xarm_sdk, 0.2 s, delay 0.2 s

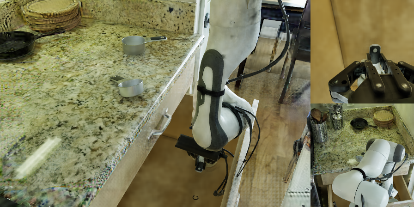R 391 -185 -366, -2 -1 -100, 100 10 -2, 26. Camera 159 443 379, 45 -67 -59, -83 -56 0
arm.set_servo_cartesian([391.2, -185.0, -365.8, -178.9, 0.7, 95.6])
arm.set_gripper_position(249)

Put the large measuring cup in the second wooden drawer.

arm.set_servo_cartesian([399.6, -186.0, -392.0, -179.6, -0.3, 95.7])
arm.set_gripper_position(0)
